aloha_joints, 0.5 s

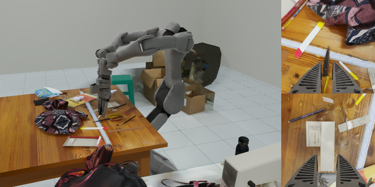R joints -9 -62 -92 -120 -3 -48 76, 446 -225 37, 0 0 -100, 98 18 0, 62. L joints -16 29 120 -93 -174 9 62, 536 89 48, 15 4 -99, 27 -96 0, 35. Camera 872 1751 803, -32 -88 -34, -94 34 0
[-0.272, 0.511, 2.101, -1.626, -3.033, 0.160, 1.085, 0.29, -0.152, -1.086, -1.604, -2.097, -0.047, -0.836, 1.330, 0.52]

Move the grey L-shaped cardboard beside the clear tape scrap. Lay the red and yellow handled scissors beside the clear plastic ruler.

[-0.286, 0.527, 2.116, -1.666, -3.010, 0.202, 1.065, 0.30, -0.049, -1.069, -1.725, -2.094, 0.032, -0.852, 1.257, 0.51]
